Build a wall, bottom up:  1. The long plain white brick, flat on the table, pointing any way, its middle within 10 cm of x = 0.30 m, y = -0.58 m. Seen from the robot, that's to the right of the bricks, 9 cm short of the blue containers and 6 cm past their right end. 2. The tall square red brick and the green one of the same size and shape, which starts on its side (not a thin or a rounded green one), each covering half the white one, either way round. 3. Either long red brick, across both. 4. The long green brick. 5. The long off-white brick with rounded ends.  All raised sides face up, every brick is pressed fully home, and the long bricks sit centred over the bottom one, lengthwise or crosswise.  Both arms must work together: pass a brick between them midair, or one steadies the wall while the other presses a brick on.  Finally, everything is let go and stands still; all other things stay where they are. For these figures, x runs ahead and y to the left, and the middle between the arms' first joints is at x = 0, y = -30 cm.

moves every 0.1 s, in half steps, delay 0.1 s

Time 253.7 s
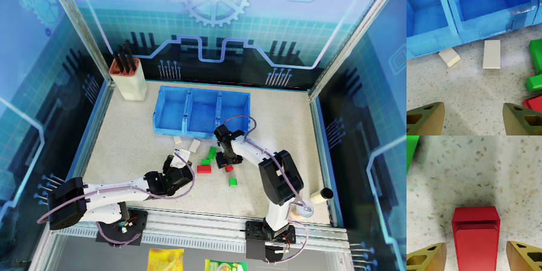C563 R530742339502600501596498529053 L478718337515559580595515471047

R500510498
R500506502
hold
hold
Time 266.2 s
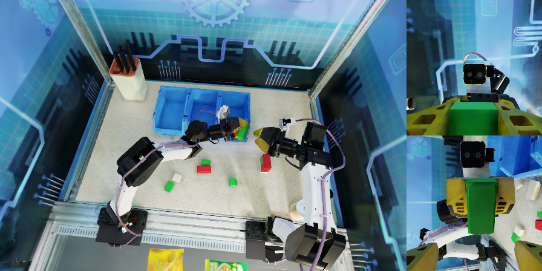C563 R548674339414525545529596503067 L544677354596474509474404499031

L498494500
L498494500
L498494500
L498494500
L498494500
L500494498
L500496498
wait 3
L502504500
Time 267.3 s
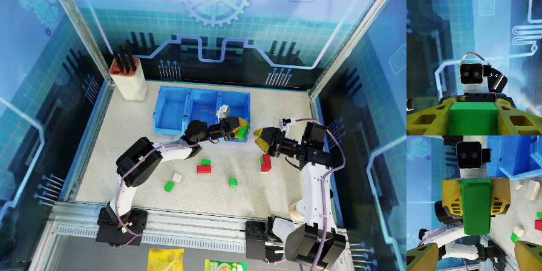C563 R548674339415525546529596503067 L544676354596473509473404498031

L502506500
R483504509 L502504500
R468510521502498500500
R462510523
R468500529506502500500
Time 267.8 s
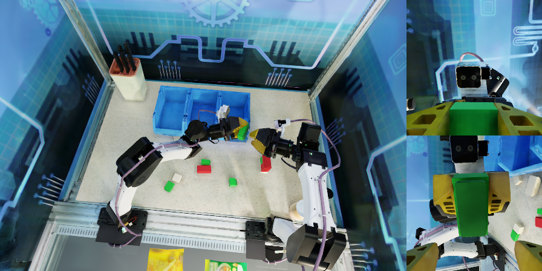C563 R543678339413526542529596501067 L544677354596474509474403499031

R476492530508504499500
R478488528508506499500
R478492524506504501500
R478496522504504502500
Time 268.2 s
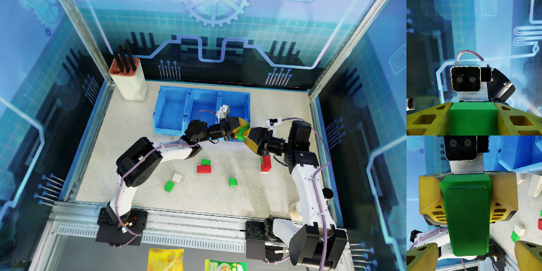C563 R538680341413527541530595501067 L544677354596474509474403499031

R488492519506504501500
R496488518506504501500
R503486518508504501500
R503486514506504501500
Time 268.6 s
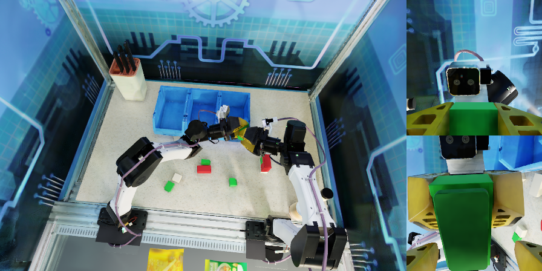C563 R536680342413527541530595501067 L544677354596474509474403499031

R503488514506504501500
R503488514506504501500
R503490512
R503494508
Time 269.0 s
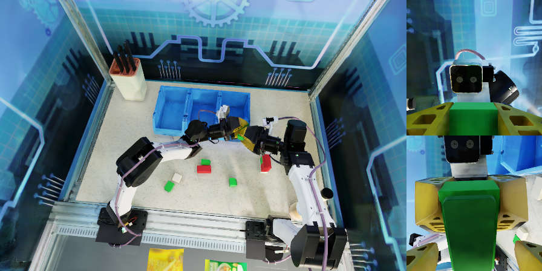C563 R536679343413525542529596503067 L544677354596474509474403499031

R500498504
hold
hold
hold
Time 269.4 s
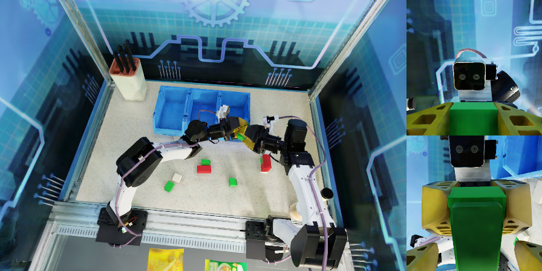C563 R536678344413525543529596503067 L544677354596474509474403499031

R500502500498500500460
R500502500498500500460
R500502500498500500460
R500500498500498500469
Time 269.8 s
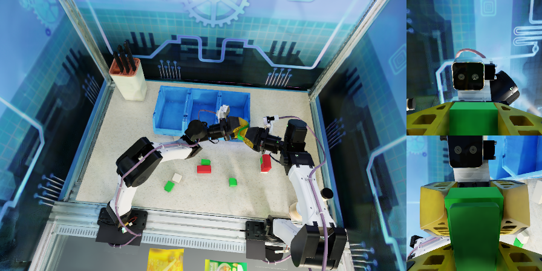C563 R536678344413525543529596503031 L544676354596474509474403499031

R500500498500500500470
R500500498500500500470
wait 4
L500500500500500500520
L500502500500500500520
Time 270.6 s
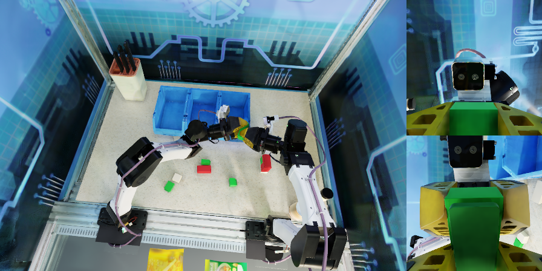C563 R536678344413525543529596503031 L544676354596474509474403499032

L500502500500500500518
hold
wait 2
L471514494502502502500
L443528491504504504500
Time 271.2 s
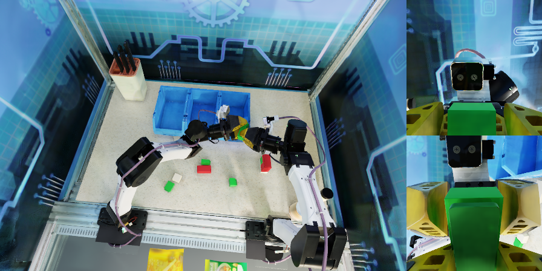C563 R536679344413525543529596503031 L544677354596474509474403499049

R523496488500498498490 L411572487511500531500
R546494476498498496490 L393602491520498552500
R568532454487490461490 L397610489530494574500
R579564437478480426490 L408616486535496585500
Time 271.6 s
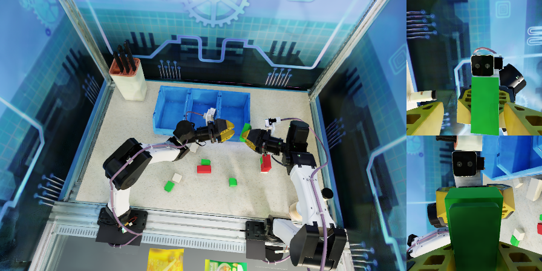C563 R542680342416530544534594501031 L527685355599492512493401491049

R576592444466476406490 L416636481532496596500
R578626443451480396490 L412662479527496606500
R582630447447484392490 L406680482523490610500
R584618453453486392490 L395680493523486612500
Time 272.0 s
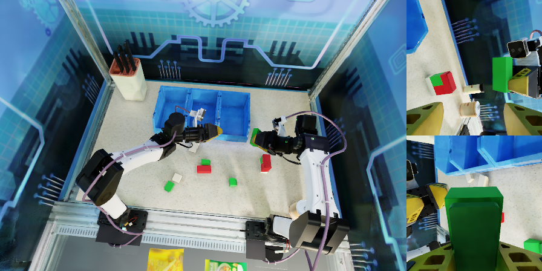C563 R553691339437570533572569493031 L516695353594528518532410471049

R579604461457486393490 L390664499525482610500
R584596469461488393490 L390646501529482608500
R582594477463488399490 L392628503533482606500
R579590481466488402490 L396614501537484605500
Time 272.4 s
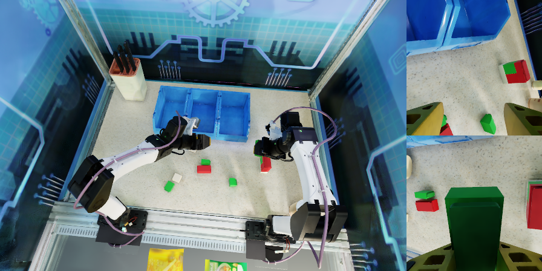C563 R559705336477596516597525494031 L502714353569565532572441465049

R573582484472492432490 L400606500535486601500
R567576482477496460490 L398602500534484598500
R559558485484500479490 L413596495525488580500
R549544492489500487490 L429596488513492565500
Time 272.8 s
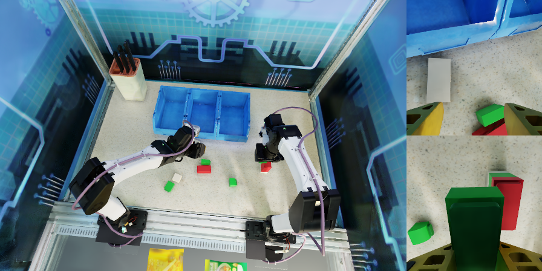C563 R566715333500600505600501498031 L493722353539578549590480461049

R540534495491500491490 L443586487502492548500
R534534493489500493490 L453572488497494536500
R527528492490500495490 L463556489496494526500
R521522492490500495490 L467552489494496523500
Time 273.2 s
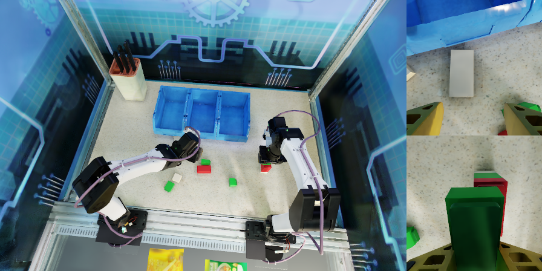C563 R569717333501600506600499497031 L490726353529580553592492462049

R517518493490500495490 L471554486492496523500
R515518491490500495490 L471554484492498521500
R515518491488500495490 L475548486492498519500
R515518491488500495490 L481530490495498512500
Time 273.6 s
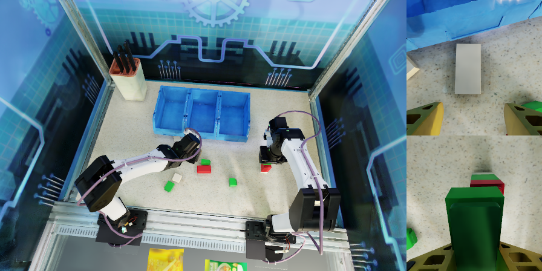C563 R570718333501600506600499498031 L487732352522583551593498463049

R513514491490500495490 L492510497
R507506493494500497490
R503500494
R501500494
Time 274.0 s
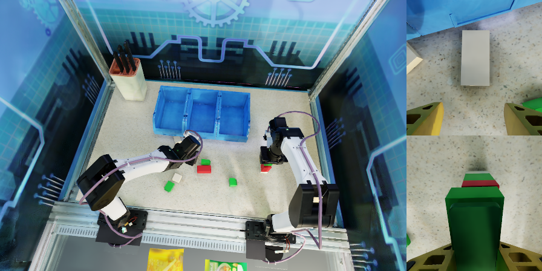C563 R571720333503600503600497498031 L486733351520584551593500464049

R501500494
R500500494
R500500494
R500500494
R500500496
R500500496
hold
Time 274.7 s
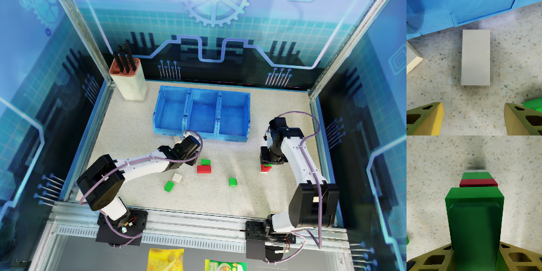C563 R571720333503600502600497498031 L486733351519584551593500464049

hold
hold
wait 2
R502502502502500500507 L511516517502502496500
R504504502 L523536534503504494500
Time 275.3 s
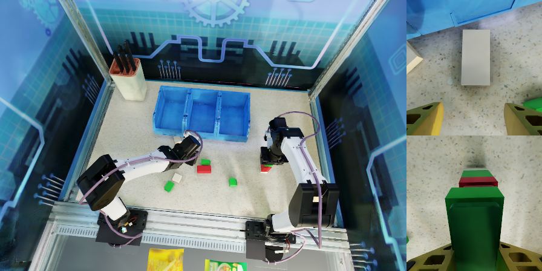C563 R571720332503600501600497497031 L486733351519584551593501464049

R504508500 L526552544504504496500
R504510500502500502500 L526556546503504494500
R502512500 L523538540503502492500
R502510502 L523522536503502490500
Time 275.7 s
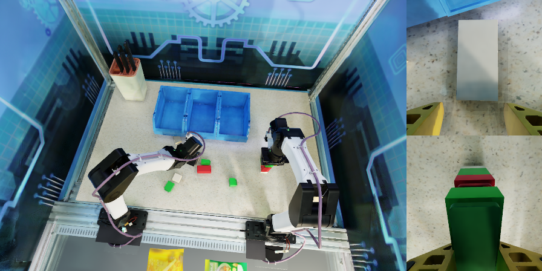C563 R572721331503600500600497497031 L486744355516586549593503464049

R499506506 L524506528503504490500
R497504508 L522500522503504492500
R497502512506500501500 L519500516501504492500
R497502512506500501500 L517500515500504494500
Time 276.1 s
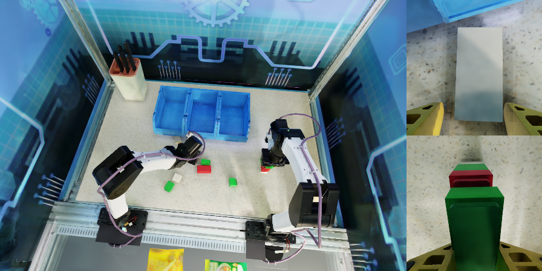C563 R573721331503600499600497497031 L487745356517584551593503464049

R497502512506500501500 L517500515500504494500
R497502510 L515500515500504494500
R497502508 L513500511500504494500
R497500506 L508500505
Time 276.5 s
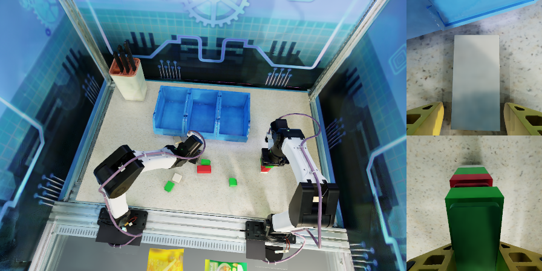C563 R573722332503600500600497497031 L488745358519584551593501463049

R496498504 L506500501
L504500502
hold
hold
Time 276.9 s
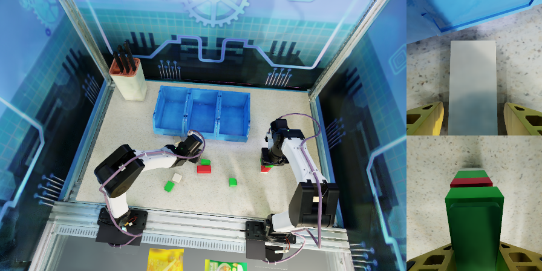C563 R573722332503600501600497497031 L489745358521584550592500462049

hold
hold
R496498500
R492498501
R494498500
R496498500
R496498500
R496498500
R496498500
R496498500
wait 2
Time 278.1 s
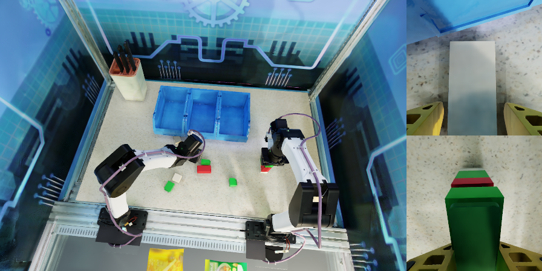C563 R572722332503600501600497497031 L489745358521584550592500462049

hold
hold
R500502500498500500500
R500506500
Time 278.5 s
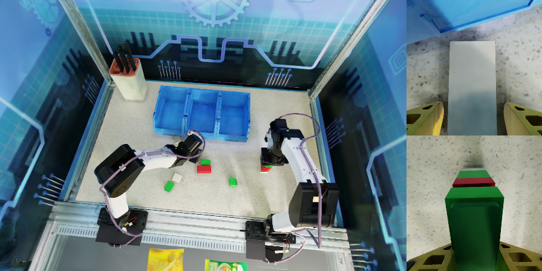C563 R572722332503600501600497496031 L489745358521584550592500462049

R500510500494500500500
R500514498492498501500
R500518500492500501500
R500520502492500501500
R500522498496498500500
R500526494498498500500
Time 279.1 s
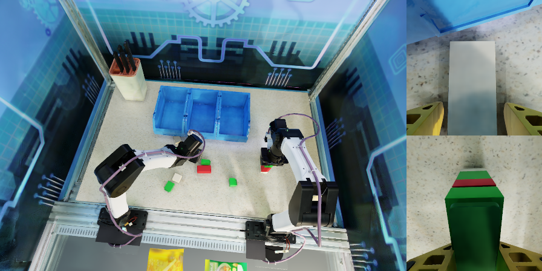C563 R572723332503600500600497496031 L489745358521584550592500462049

R501532488494498500500
R500538480490498501500
R500536480490498501500
R501528482490498501500
R499514492496498500500
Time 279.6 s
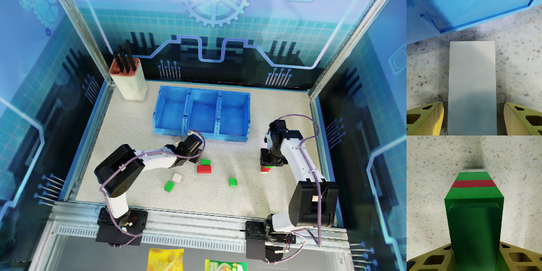C563 R572724332503600501600497496031 L489745358521584550592500462049

R500498500500498500500
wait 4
R500500500500498500537 L500500500500500500460
R500500500500500500537 L500500500500500500460
R500498500500500500521 L500500500500500500469
R500500500 L500500500500500500470
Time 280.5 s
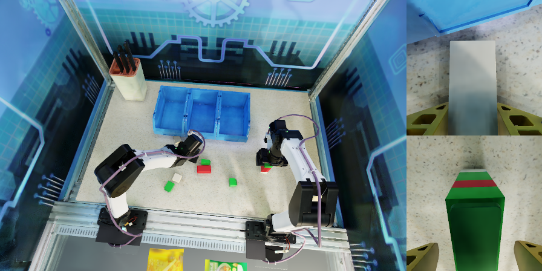C563 R572724332503600501600497496067 L489745358521584550592500462031

L500500500500500500470
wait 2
R498464498500500502500
R496430494498500504500
R468390499505506538500 L499482490
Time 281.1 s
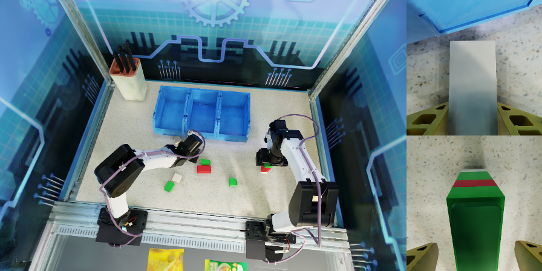C563 R572721333502600501600498496067 L489745358521584550592500462031

R442368499510512569500 L499466482
R434370497516518593500 L496450470
R434376499518520601500 L491434463498498502490
R432382506523520604500 L510406451493498487490
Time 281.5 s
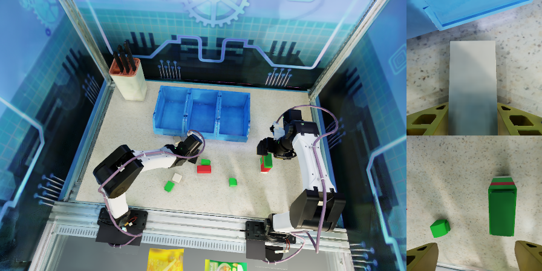C563 R566703336469594513594533488067 L488743356520585548592500461031

R431380514527520606500 L528388446486498473490
R436372523531522606500 L562372453475500442490
R440364529533526606500 L591364460465502417490
R444370527531526604500 L601366465460504401490
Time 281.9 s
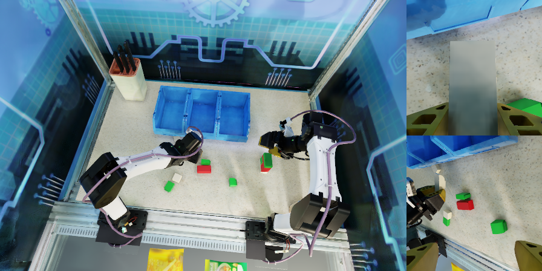C563 R559688339432567529566574484067 L496728350537583541590478462031

R452380526528524600500 L604362471457504395490
R450418522522516572500 L608348477461504391490
R446450521516510549500 L613332479464504385490
R464468521514504527500 L609324479466504382490
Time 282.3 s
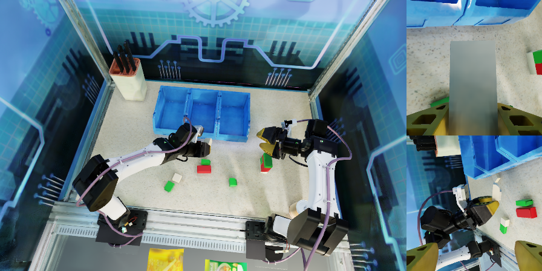C563 R551680340418536544532593483067 L509715348571566525571434475031

R477472518511500517500 L598324476466504382490
R498472520513502509500 L588330475464506385490
R501482512511500507500 L584334473464506387490
R500486506508498505500 L582344471465508389490
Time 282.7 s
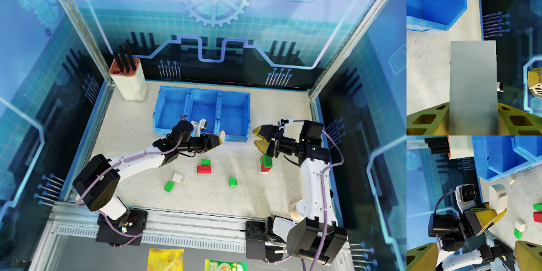C563 R548678342416531545527595484067 L522697347594527520529404493031

R498490502508498505500 L577352461467512390490
R500492500506498503500 L563382463475510412490
R500496500 L548408468484508431490
R500494500 L523416482494502452490
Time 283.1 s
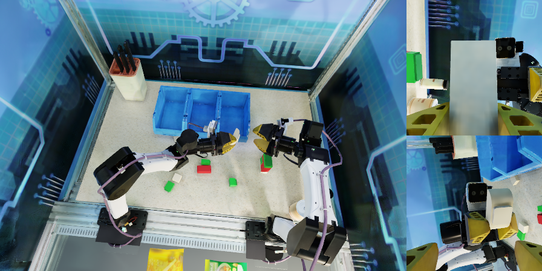C563 R548677342415528545525596487067 L536691342599496513494401513031

R502496500 L507418493503498464490
L498424500506494471490
L496434500508494475490
L498444500508494479490
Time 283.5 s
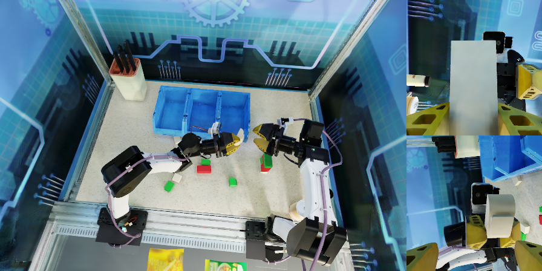C563 R548676343415527545524596488067 L537687342598487513486402515031

L498450498507496483490
L498458496507496485490
L498470496505498490490
L498480496503498494490
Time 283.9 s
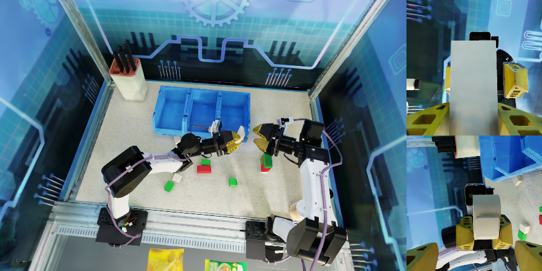C563 R548676343415527545525596488067 L537682342597481514479403512031

L498488498
L498492498
L500494498
L500494498
